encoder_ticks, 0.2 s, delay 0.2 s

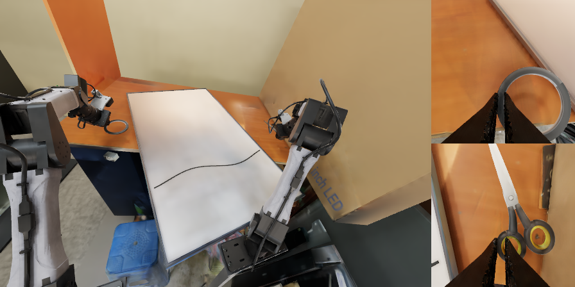R joints -46 129 107 -42 -14 -37, 405 -587 84, 46 -13 -88, -13 -99 8, 12. L joints 2 144 128 -39 14 24, 620 213 84, 56 -22 -80, -43 -90 -5, 11. Camera -77 15 566, 67 -34 -66, -33 -93 16
1525,3517,3267,1565,1885,1629,12,2075,3681,3499,1601,2206,2319,11

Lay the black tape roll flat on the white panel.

1580,3439,3151,1612,1907,1676,0,1999,3616,3433,1540,2210,2319,0
